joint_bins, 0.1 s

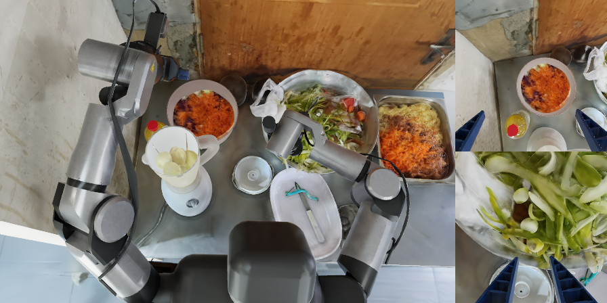R joints -90 -49 71 -89 -73 89 8, 473 -141 156, 26 -14 -96, -57 -82 -4, 36. L joints 23 164 39 -54 -31 -72 -93, 535 220 517, 57 -7 -82, -15 -99 -2, 101. Camera 47 52 1261, 34 0 -94, 3 -100 1

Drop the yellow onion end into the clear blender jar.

132 130 130 132 131 123 126 90 128 128 128 128 128 128 128 255
